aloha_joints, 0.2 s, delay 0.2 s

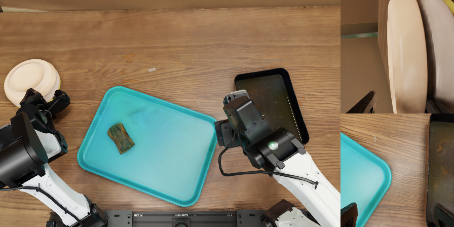R joints 31 67 51 -48 10 16, 257 -134 167, 48 8 -87, 22 -97 4, 73. L joints 31 118 33 65 0 90, 388 484 60, 81 48 -35, -30 -18 -94, 44. Camera 35 24 915, 32 2 -95, 0 -100 -2
[0.537, 2.060, 0.571, 1.127, 0.000, 1.574, 0.47, 0.540, 1.165, 0.887, -0.842, 0.174, 0.286, 0.78]

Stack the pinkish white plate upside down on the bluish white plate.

[0.500, 1.717, 0.533, 0.623, -0.052, 1.482, 0.48, 0.442, 1.100, 0.871, -0.868, 0.079, 0.167, 0.79]
